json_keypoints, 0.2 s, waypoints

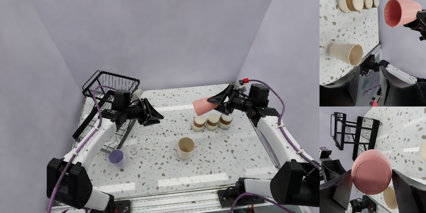R 363 -225 283, 73 58 -35, 0 -51 -86, 66. L 312 41 267, 29 -84 -45, -6 -49 87, 34. Camera -108 56 873, 63 -3 -78, -9 -100 -3
{"right": {"points": [275.1, -295.1, 325.2, 363.1, -202.9, 320.2, 363.0, -247.3, 246.0]}, "left": {"points": [277.8, 142.2, 321.3, 310.8, 27.6, 290.8, 314.0, 54.0, 243.5]}}

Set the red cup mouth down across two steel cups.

{"right": {"points": [280.1, -308.1, 313.5, 367.4, -231.7, 275.1, 366.5, -262.1, 240.3]}, "left": {"points": [259.0, 166.9, 321.9, 289.9, 59.7, 270.1, 294.8, 94.6, 229.1]}}
